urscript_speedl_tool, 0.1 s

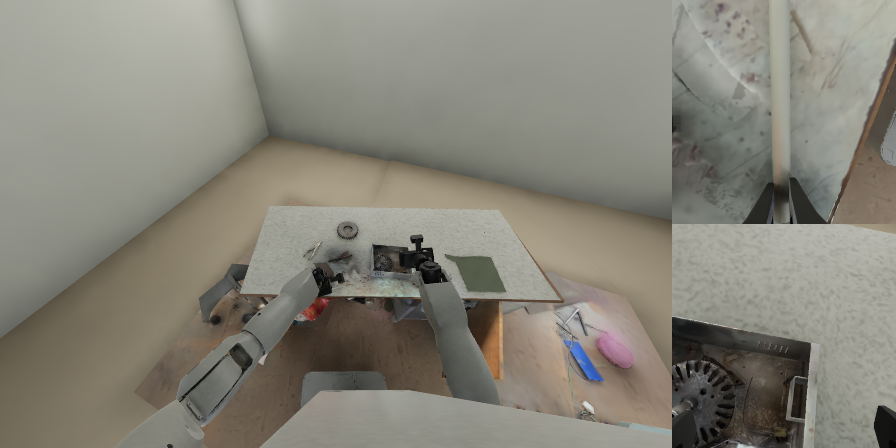R 342 728 434, 8 61 79, 98 -17 3, 89. L -41 943 343, 20 98 8, 26 2 -96, 8. Base. Camera 956, 0 77 63, 100 -1 0

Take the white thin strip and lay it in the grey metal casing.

speedl(in_tool([0.000, 0.000, 0.000, 0.00, 0.00, 0.00]), a=5) # right
rq_move(3) # right
speedl(in_tool([-0.001, 0.014, 0.005, 0.00, 0.00, 0.00]), a=5) # left
rq_move(255) # left
set_base([0.000, 0.000, 0.00])
